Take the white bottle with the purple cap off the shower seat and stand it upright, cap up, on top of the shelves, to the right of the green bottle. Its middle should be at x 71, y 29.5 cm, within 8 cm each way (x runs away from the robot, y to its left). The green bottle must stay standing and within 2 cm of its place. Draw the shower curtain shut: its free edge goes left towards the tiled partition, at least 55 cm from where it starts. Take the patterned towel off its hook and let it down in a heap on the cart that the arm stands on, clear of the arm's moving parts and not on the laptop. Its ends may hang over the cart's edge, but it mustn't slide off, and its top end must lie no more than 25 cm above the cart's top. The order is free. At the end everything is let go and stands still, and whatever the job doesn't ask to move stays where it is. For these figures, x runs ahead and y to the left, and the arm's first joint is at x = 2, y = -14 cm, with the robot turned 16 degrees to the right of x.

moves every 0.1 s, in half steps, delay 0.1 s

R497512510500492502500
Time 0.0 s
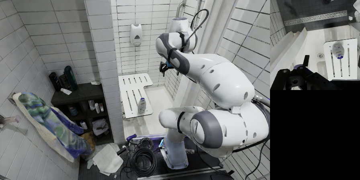C541 R558628428507599509400507496088e569585306

R493526521500486502500
R487546538501478506500
R484554547503472506500
R489542538503478506500
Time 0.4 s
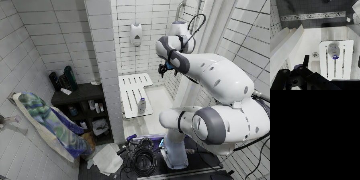C541 R556635434503599510402505481088e571583309

R491542536503478506500
R489544540503472506500
R489544538501476506500
R487544538501478504500
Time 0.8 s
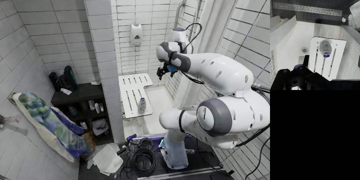C541 R554645442497599512407501464088e575579314

R488542542503474504500
R491542536503478506500
R489546538501478506500
R485544540503472506500
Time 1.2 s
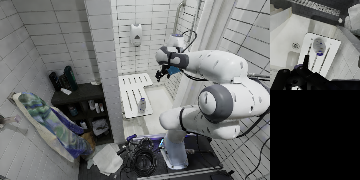C541 R552653449492599512414499448088e577574323

R487542538501478506500
R489546540501478506500
R485542540503472506500
R487540536503478506500
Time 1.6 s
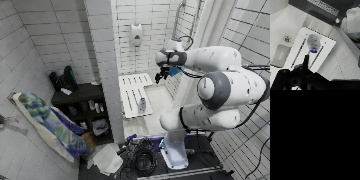C541 R549662457486598511426497433088e578570334

R487544538501478506500
R485542540503472506500
R487540538501478506500
R487544540501478506500
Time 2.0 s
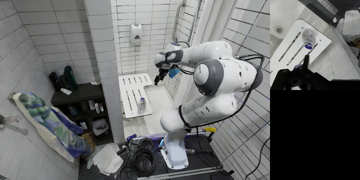C541 R547672464482598509438496422088e577567347

R486542542503472508500
R489540538501478506500
R487544540501478504500
R484542543503472506500
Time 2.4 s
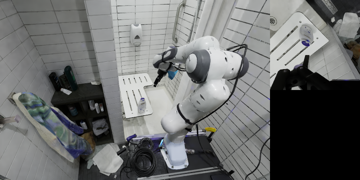C541 R545680471477597506454495411088e573566361

R489540538503478506500
R489544540501478506500
R484542543501474508500
R489540540501478506500
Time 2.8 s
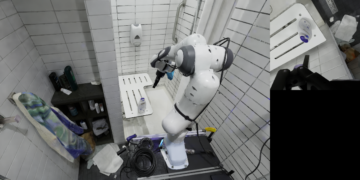C541 R542689479472596503471494404088e566566374

R489544540501478504500
R483542539503472508500
R489538538501478508500
R489546540501478506500
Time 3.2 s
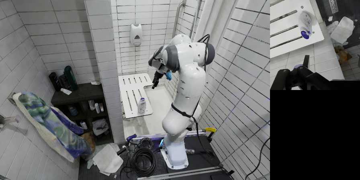C541 R541699487469595499488495401088e556571388

R483542541501472506500
R487538538501478506500
R489546540501478506500
R485544540503474508500
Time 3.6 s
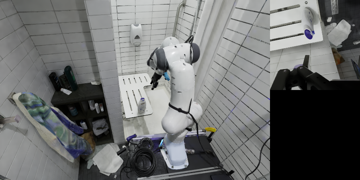C541 R538708494466594494506496400088e549578401

R487538538501478506500
R489544540501478504500
R483544541503474506500
R487542538501478506500
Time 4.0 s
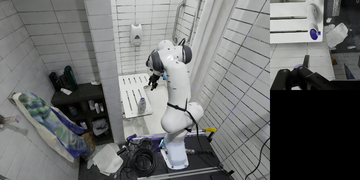C541 R536716502465593489525498403088e547587412

R486552532499480506500
R480550529501480506500
R478554531501480506500
R489538520501488504500
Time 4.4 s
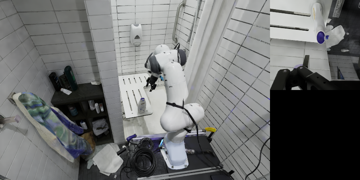C541 R533728507464592484539499408088e546596421

R489528508
R488522498
R483532496502498500500
R488532500
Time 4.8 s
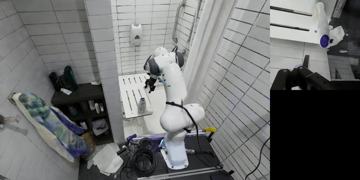C541 R530734508463591483541499409088e545601424

R490520499
R494514501
R494514501
R494516501500498502500
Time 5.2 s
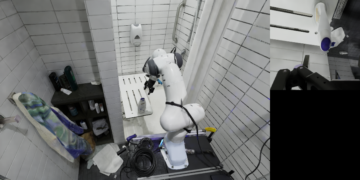C541 R529738507464592483541499409088e544603426

R492514501
R494514501
R494508501
R496504503
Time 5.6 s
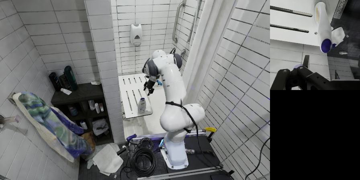C541 R528740507463591483542500409088e544604426

hold
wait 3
R494518499
R492534497
R485558496
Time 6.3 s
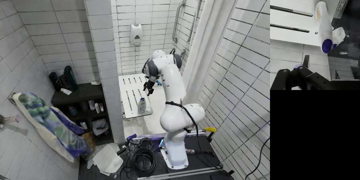C541 R527743507463591483542500409088e544607428

R481566497
R481558497500498500500
R483548496
R483536496
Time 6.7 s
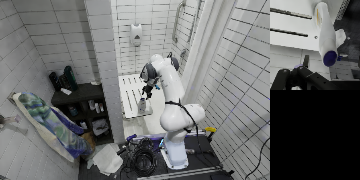C541 R523755505463591482543499410088e542614431

R485534496
R489530495
R494514501
R496510501
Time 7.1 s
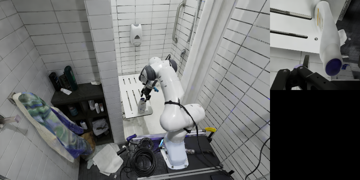C541 R521761504464591482543499410088e541618432

R494512501
R494518497
R494516499
R494512499
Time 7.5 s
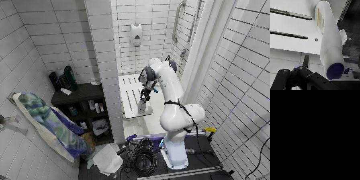C541 R520764504463591482543499410088e541619433

R494512499
R496514499
R498506500500500500460
R498500502500500500460
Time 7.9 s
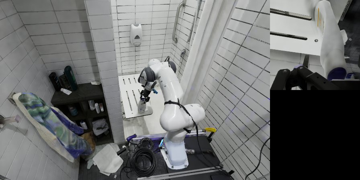C541 R519767503463591482543499410085e541621433

R498498502500500500460
R500498500500500500460
R500500498500500500460
R500500498500500500460
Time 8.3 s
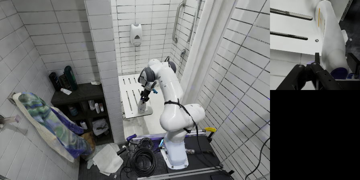C541 R519766504463591482543500410045e541621433

R500500500500500500460
R500500500500500500460
R500500500500500500461
R500500500500500500461
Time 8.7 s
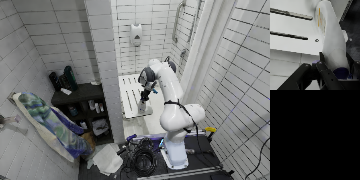C541 R519766504463591482543500410039e541620433

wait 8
R502476500
R504454499
R506410499
R507388495
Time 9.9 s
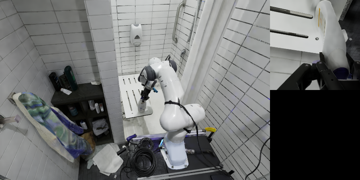C541 R519758504463591483543500410039e542613430

R508386473500506500490
R508396453500510500490
R508412428500512498490
R505416423500514498490
